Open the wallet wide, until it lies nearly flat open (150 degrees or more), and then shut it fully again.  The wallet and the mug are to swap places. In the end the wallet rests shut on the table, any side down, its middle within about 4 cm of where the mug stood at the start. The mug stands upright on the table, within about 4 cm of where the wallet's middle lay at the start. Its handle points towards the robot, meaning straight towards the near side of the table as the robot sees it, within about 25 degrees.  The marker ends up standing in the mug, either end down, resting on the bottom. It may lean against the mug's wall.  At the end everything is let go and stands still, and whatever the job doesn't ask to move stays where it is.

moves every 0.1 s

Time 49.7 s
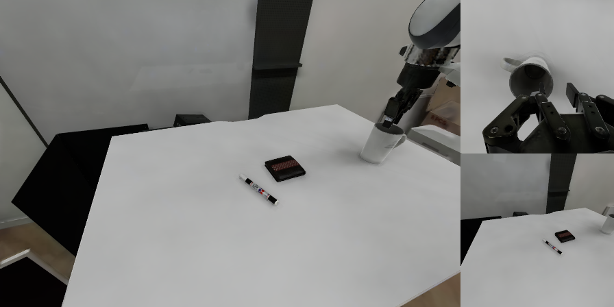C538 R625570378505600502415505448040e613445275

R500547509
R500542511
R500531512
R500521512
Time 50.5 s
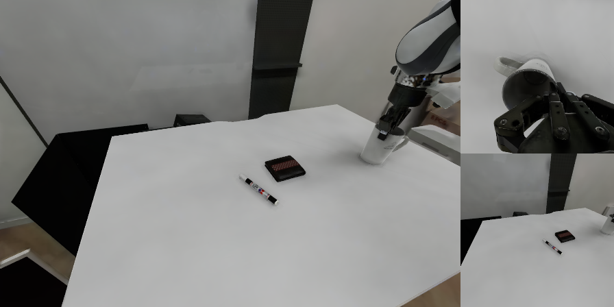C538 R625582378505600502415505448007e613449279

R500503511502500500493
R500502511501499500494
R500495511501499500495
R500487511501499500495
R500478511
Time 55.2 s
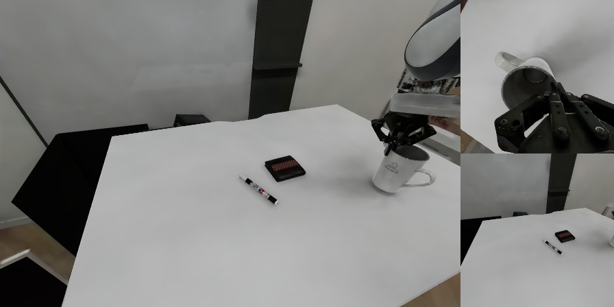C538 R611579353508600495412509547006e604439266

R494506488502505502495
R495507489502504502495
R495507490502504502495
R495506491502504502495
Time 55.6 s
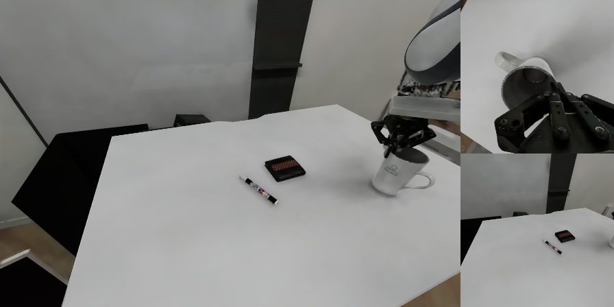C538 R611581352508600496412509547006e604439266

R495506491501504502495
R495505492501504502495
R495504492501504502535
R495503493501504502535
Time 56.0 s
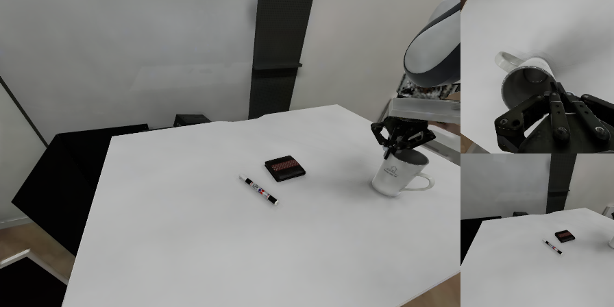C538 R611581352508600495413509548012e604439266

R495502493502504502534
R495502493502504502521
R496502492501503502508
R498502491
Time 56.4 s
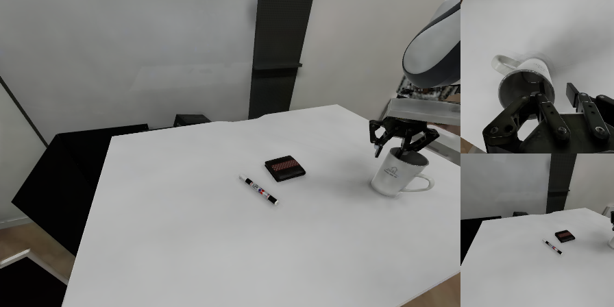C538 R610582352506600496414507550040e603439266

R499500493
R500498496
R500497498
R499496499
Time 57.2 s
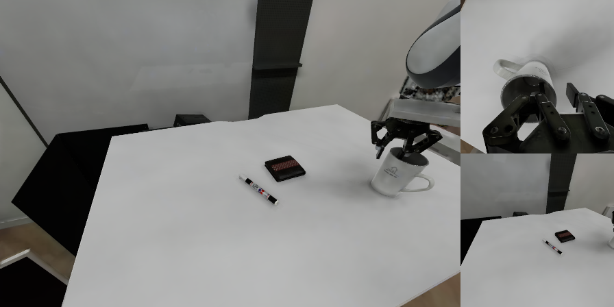C538 R610582350505600497414506551040e603438264

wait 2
R500487500
R500473500
R496455499501494500500
R492441497502489500500
R480451493503484500500
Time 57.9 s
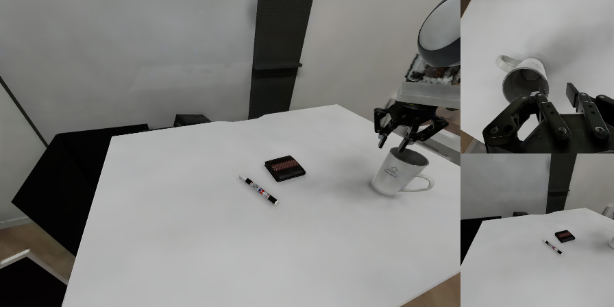C538 R607571351504600499412504547040e605434259

R469467488504480500500
R467485486503481499500
R464499486503480499500
R462506490505480499500
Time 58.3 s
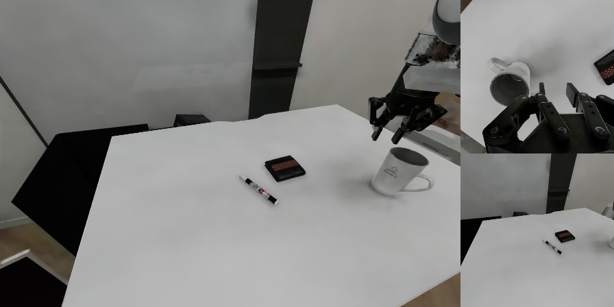C538 R597564348502600502406501534040e606430251

R466507494505481499500
R464507494505481499500
R462505494506480499500
R464504496506481499500
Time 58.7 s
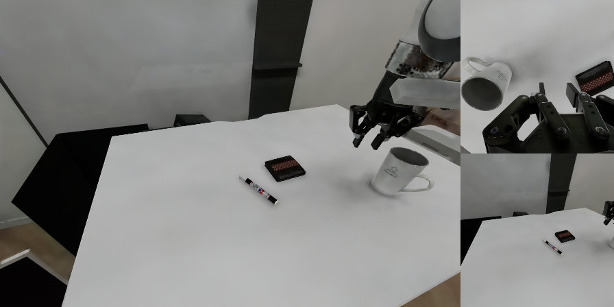C538 R582567344499600508401498515040e604430250

R463505495506480499500
R462505495506480499500
R464505495505481499500
R462508496505480499500
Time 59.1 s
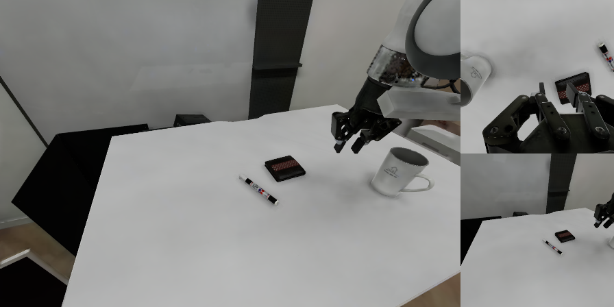C538 R569569341496599512400496497040e601430249

R461511496506480499500
R463513498506481499500
R462518498505480499500
R461523499505480499500
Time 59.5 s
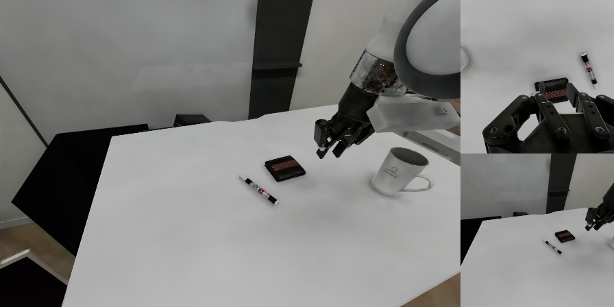C538 R557570338492598516402496480040e599431249

R463524501505481499500
R462529501505481500500
R461533501505480500500
R463533502505481500500
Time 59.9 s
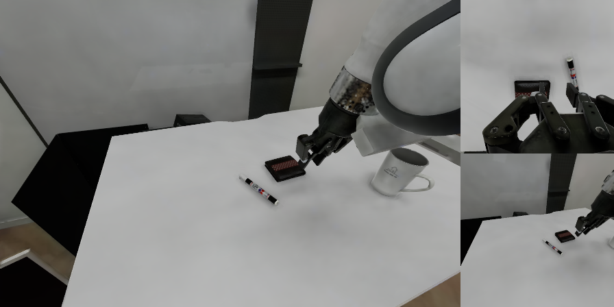C538 R548575336489597519407496464040e595433252

R464537503505481500500
R466539505505481500500
R467539506504482500500
R474532509503486500500
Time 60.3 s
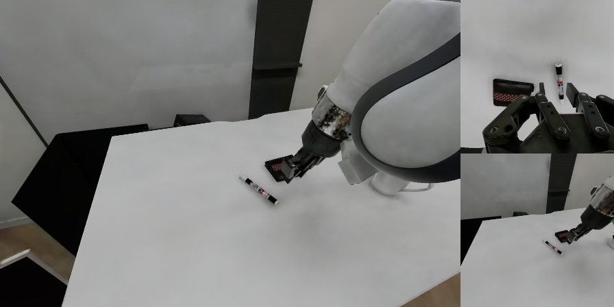C538 R538584332484596522415498448040e589438258

R479530511503488500500
R483528512503490500500
R485526511502490501500
R485525510502491501500
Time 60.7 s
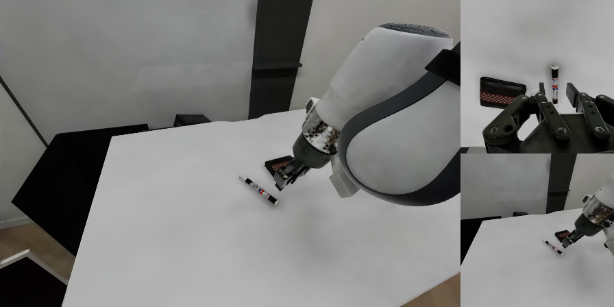C538 R535589332483596522419499442040e586442262

R486523510501492501500
R488521510501493501500
R488520510501494501500
R488519510501494501500
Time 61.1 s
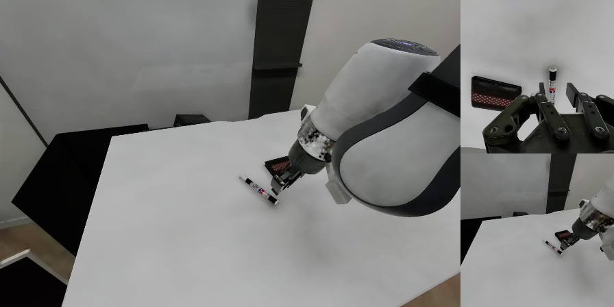C538 R533593332481596522422499437040e585445265

R488519509501494501500
R489518509501494501500
R491515509501495500500
R492513510501496500500
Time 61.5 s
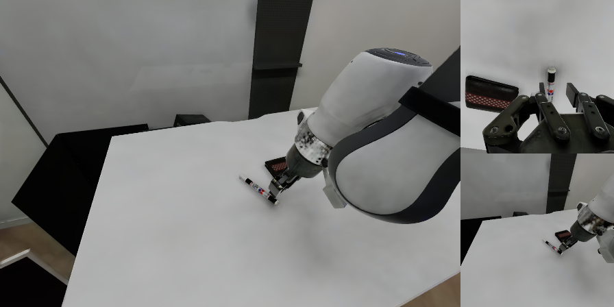C538 R532595332480595523424500435040e584446267

R493511510501497500500
R493510509501497501500
R493510509500497500500
R495510508
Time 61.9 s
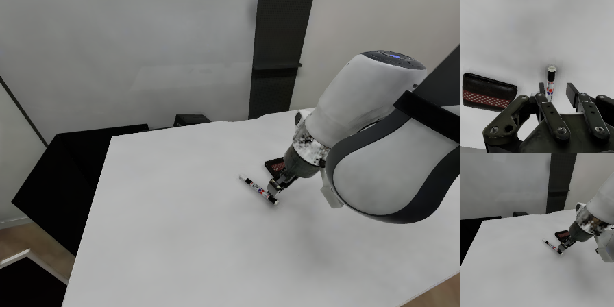C538 R531596333480595523425500434040e584447268

R496508506
R498505504
hold
R500498499
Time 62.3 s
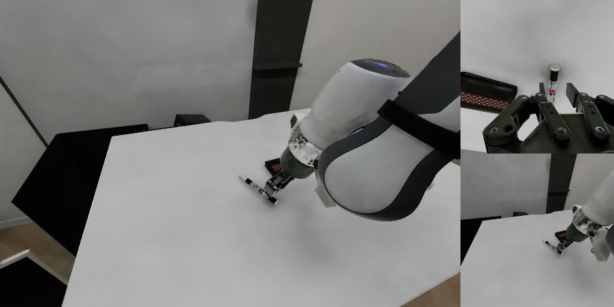C538 R530599335480595523425500433040e583450270

R500497497
R501497497
R501497497
R502497497
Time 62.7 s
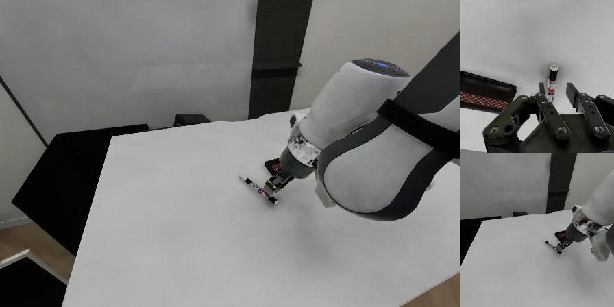C538 R530599335479595522426499433040e583450270

R502497498
R502497498
R502497498
R502497498
R502504498
R501509499500502500500
R501514499
R500517500
R500518500
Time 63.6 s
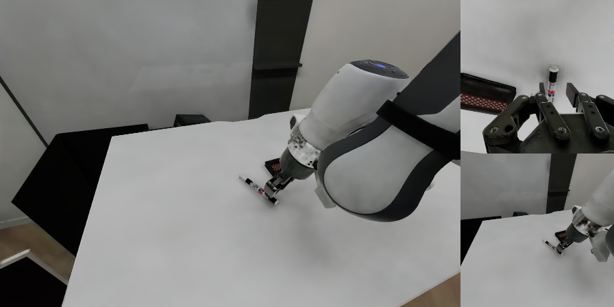C538 R530599334480595522426499433040e583450271

R500519501
R499519503501503501500
R497519504502503501500
R496520505502503501500
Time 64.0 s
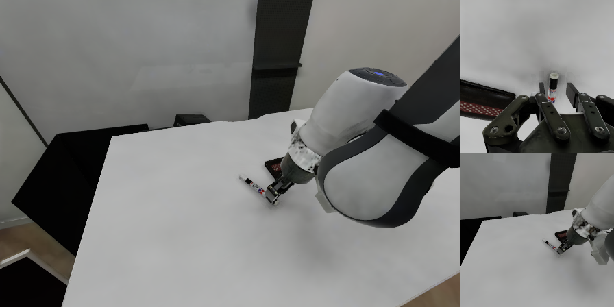C538 R531602333480596521425499433040e582452272

R496518506502503501500
R495515506502503501500
R494512507502503501500
R494510508502503501500
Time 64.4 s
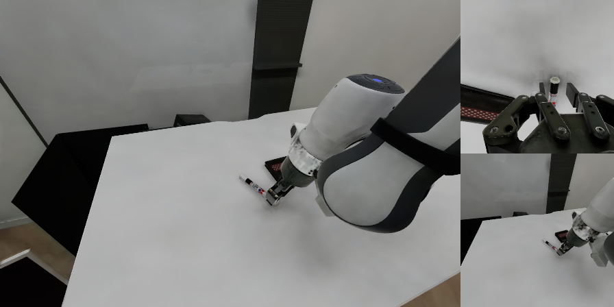C538 R531604333481596521425499433040e582453272

R493510507502503501500
R494510507502503501500
R494510505502503501500
R496508504
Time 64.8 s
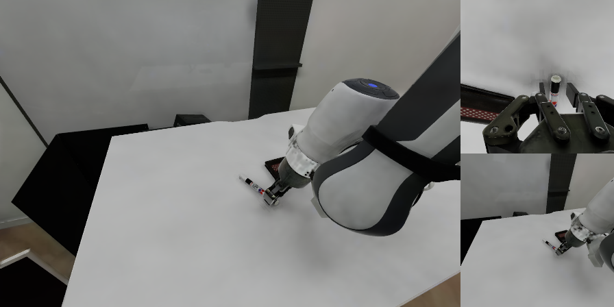C538 R530605334480595522425500434040e580454273

R498505502
hold
R501498501
R501496500
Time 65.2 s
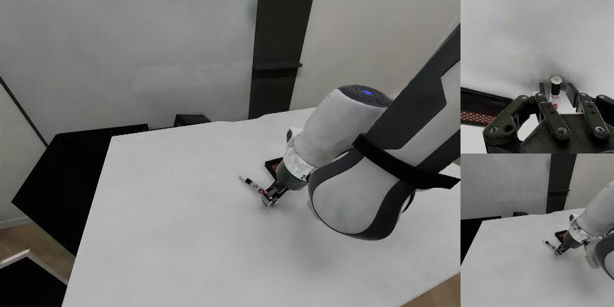C538 R529607335480595524424500435040e578456273

R501496499
R501497498
R501497498
R501497498
R501497498
R501497498
R501497498
R501497498499500500460
R502497498499500500460
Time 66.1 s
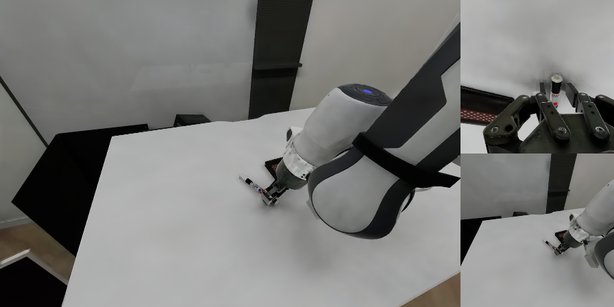C538 R529607335480595524424500435039e578456273

R502498498499500500461
R502499497499500500478
R503499496499499500486
R502499497499499500486
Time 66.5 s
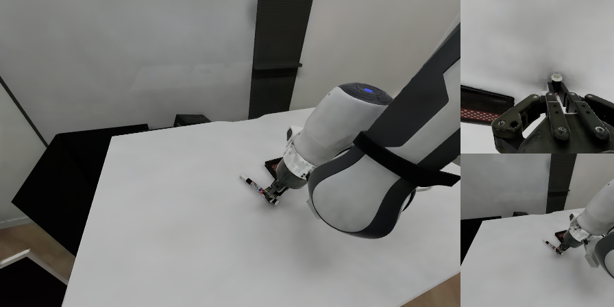C538 R529606335480595524424500436014e579456273

R502490498499499500486
R502481499
R501472500
R501465499
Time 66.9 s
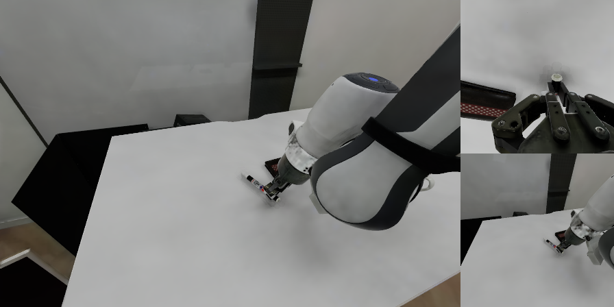C538 R529602335480595523423499436014e581453272

R501473499
R501483498
R501494498
hold
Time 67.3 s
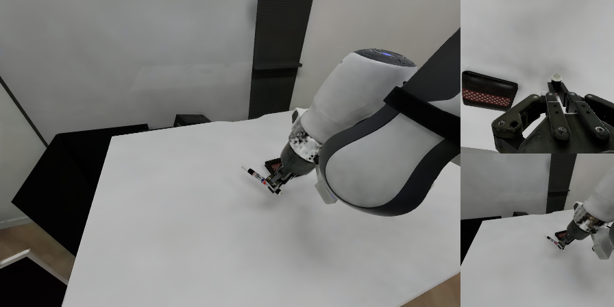C538 R530596335480595523423499436014e583448268

R500503500
R499502502
R498502503
R498502503
R498502503
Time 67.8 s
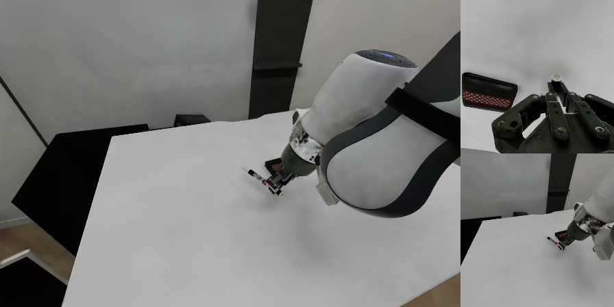C538 R530596334480595522424499436014e583448268

R498502503
R498502503
R498502503
R498502503
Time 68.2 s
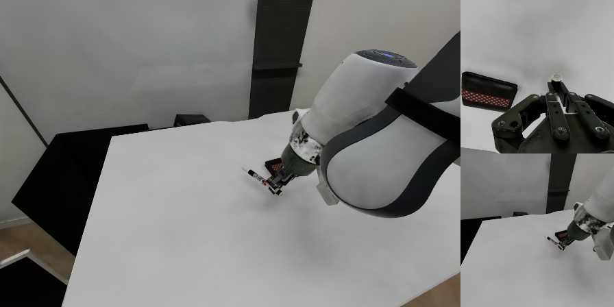C538 R530596334480595522424499435014e584447268

R498488503
R499473503
R502453503498497494490
R506435500494493488490
R513422499492491482490
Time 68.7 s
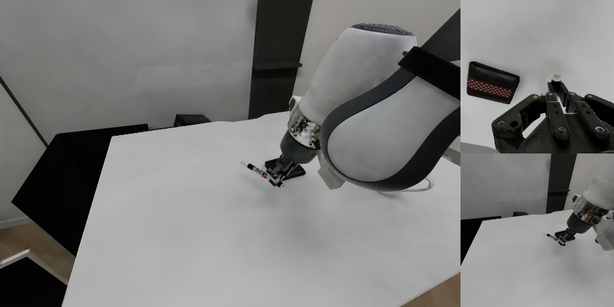C538 R530587336485597519427502432014e587443263

R518415499491489479490
R526418499491489478490
R532426498491489478490
R540437501491488479490
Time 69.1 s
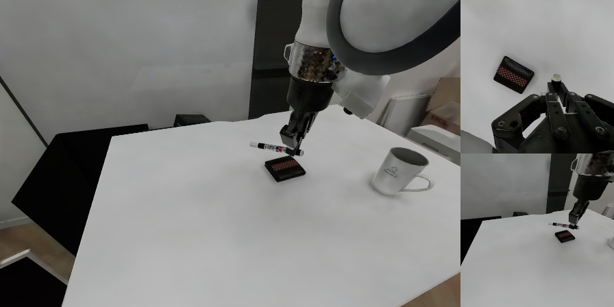C538 R538563336505599509437510423014e593433252

R546444503491488479490
R552452504490488478490
R556457505490489478490
R553465505491490480490
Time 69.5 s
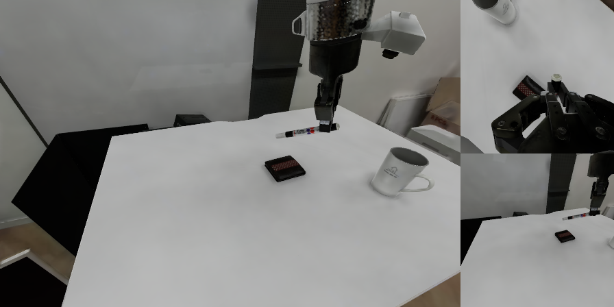C538 R554550338527596501451515414014e596431249

R549471505492491483490
R545476504493492485490
R544478503493492485490
R545479504493492485490
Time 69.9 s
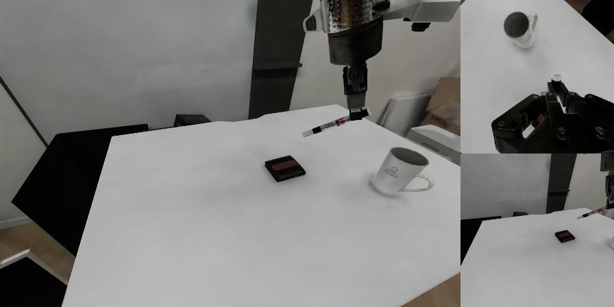C538 R569544340542591498462516409014e597431249

R543480504493492486490
R544481504493492486490
R545481505493492485490
R543481504493493486490
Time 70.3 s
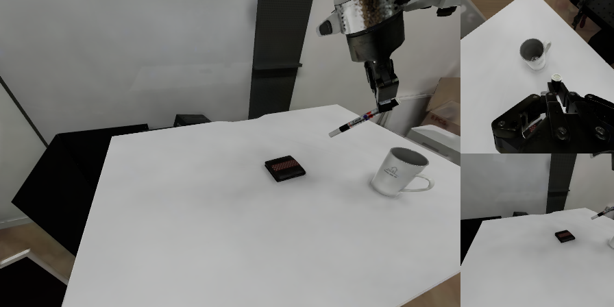C538 R581540342554584496471515405014e598431250

R543481505493493486490
R544482505493493485490
R543483505493493485490
R544485505492493485490
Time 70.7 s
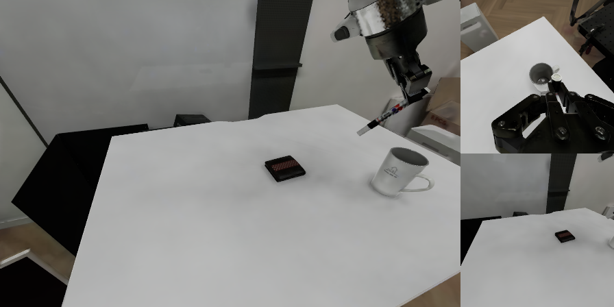C538 R595536344566575496481512403014e599431250

R545488505492492485490
R544491504492492485490
R546496503492493485490
R547499502492493485490
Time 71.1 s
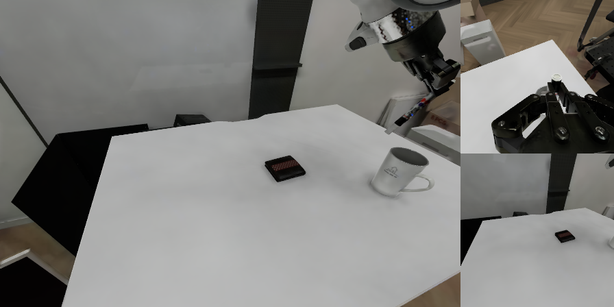C538 R611532347578563498492506401014e599432252

R543501501493493486490
R541509501494494487490
R539515501495494489490
R529523500496496492490
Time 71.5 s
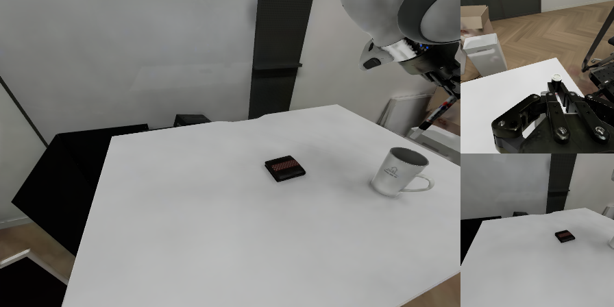C538 R623535348585552499498501400014e599433254

R520528500498497496490
R509531500
R502531501
R498536500
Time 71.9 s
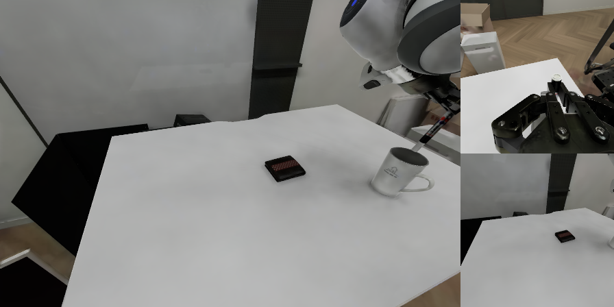C538 R627544348586551500501498400014e598435259

R497542500
R498534500
R498537500502501499490
R497538501503501499490
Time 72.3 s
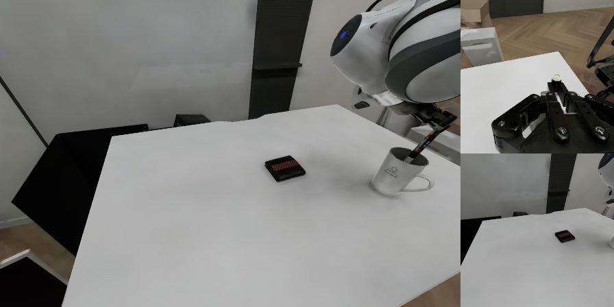C538 R626554347586551499501497400014e596439263

R497531503503501499490
R497530504503501499490
R497527505503501498490
R497524506504501499490
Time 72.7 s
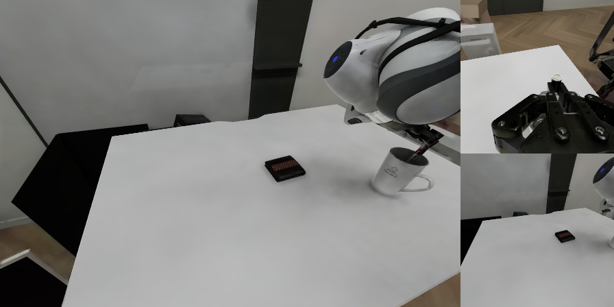C538 R626565346586551499501496400014e593443268

R497520506504501499490
R497517506504501499490
R497513506504501499490
R497511506504501499490
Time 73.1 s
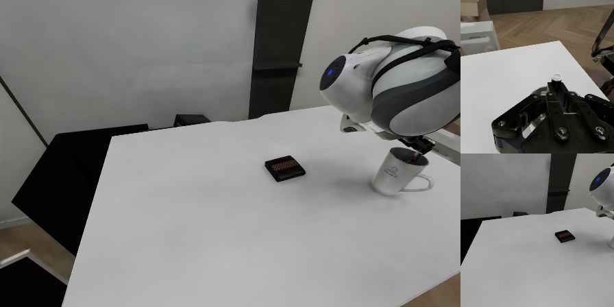C538 R625570346586551499501497400014e592446271

R497510506503501499490
R497510506503501498490
R497510506503501498490
R497509505504501499490
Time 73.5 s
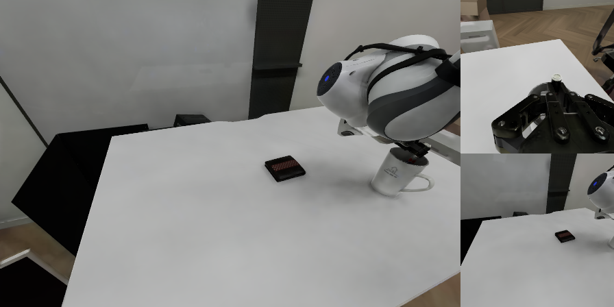C538 R625573347586551499501496400014e591448273

R497506505504501499490
R498503505504501499490
R498501505504501499490
R498500505504501499490
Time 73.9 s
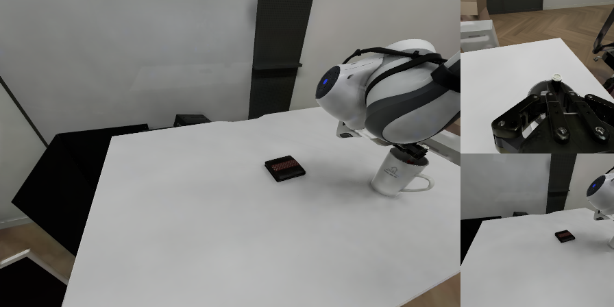C538 R625574347586551499501497400014e591449273

R498500505503501499490
R498500504
R499501503
R499500501
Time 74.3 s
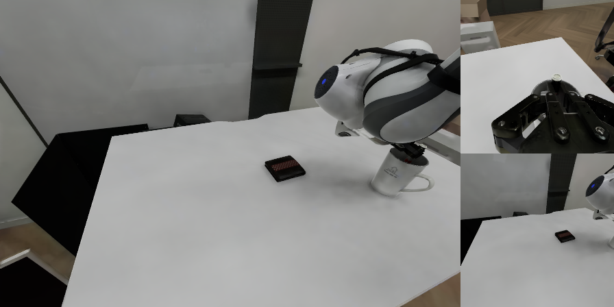C538 R625574348586551500500499400014e590449274

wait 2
R500498499
R500498499
R500498499
R500498499
R500498499
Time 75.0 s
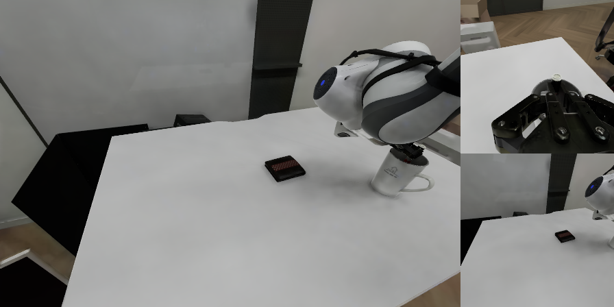C538 R624575348586550500500499400014e590450274

R501498499
R501498499
R501499499500500500520
R501499500500500500520
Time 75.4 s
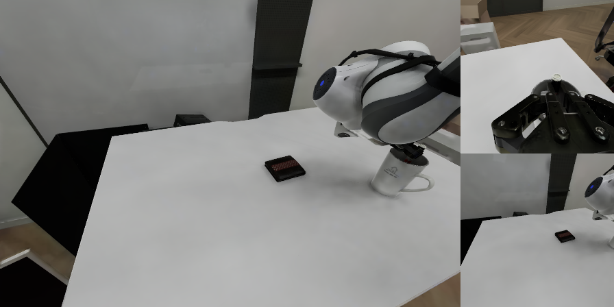C538 R624574348587550500500499400019e590450274

R501499500500500500520
R501499500500500500510
R496492500
R492484500
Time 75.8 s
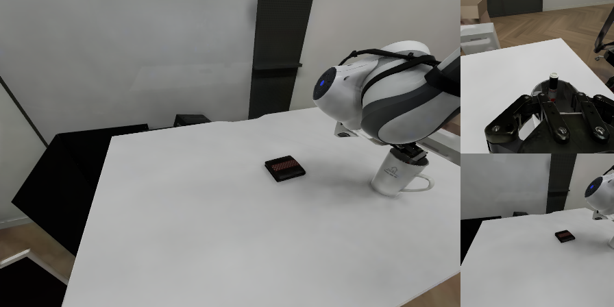C538 R624574348587549500500499400034e590449274

R484469500
R479456498
R476444496499500502515
R475437494498500503515
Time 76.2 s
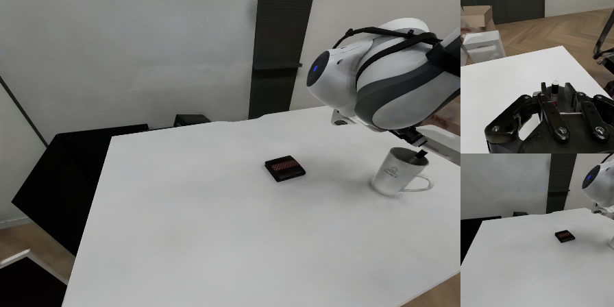C538 R620562350589546502501502400041e590446269

R477434491497501504525
R480433490497501505512
R486454490496501505511
R492476490496501505500
